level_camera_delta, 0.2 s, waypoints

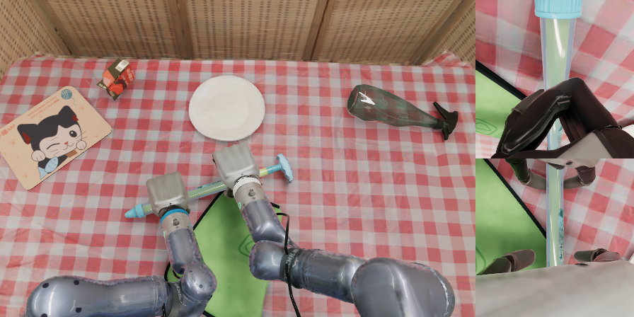R -10 780 247, -30 95 -10, -31 1 95, 47, tips -7 89 121, -20 128 144, -26 79 95, -37 81 73, -56 79 71. L -113 831 213, 33 94 10, -33 1 95, 21, tips 13 94 113, 31 117 137, 29 79 81, 42 79 67, 57 78 57. Camera 861, 2 93 36, 100 -3 0

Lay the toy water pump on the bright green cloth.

R488506500501500500511t500499501i500502500 L498499498501499501479t500499501
